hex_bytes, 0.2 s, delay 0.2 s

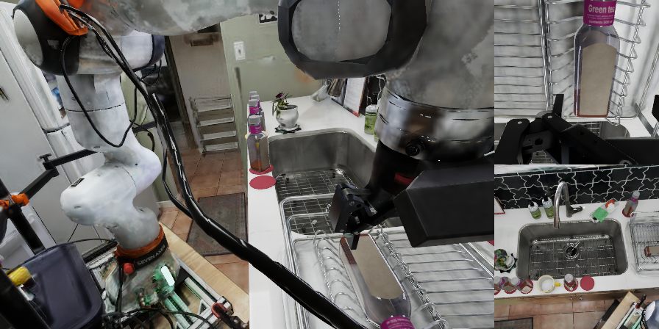R 154 260 248, 0 98 21, -100 0 2, 87. Camera 675, -6 44 90, 99 13 0

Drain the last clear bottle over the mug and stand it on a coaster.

7FE8049AC800808800002
